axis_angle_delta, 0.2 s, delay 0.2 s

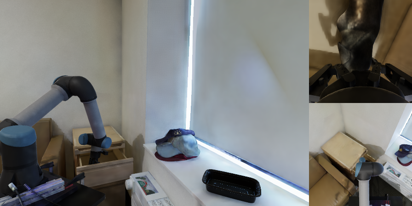R 532 155 -173, -22 1 -98, -40 -91 8, 55. Camera -382 -807 506, 88 45 -13, 46 -89 2

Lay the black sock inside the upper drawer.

position: 0.2 -0.3 2.0; rotation: 0.63 -0.77 0.14 0.1; gripper: 8.5
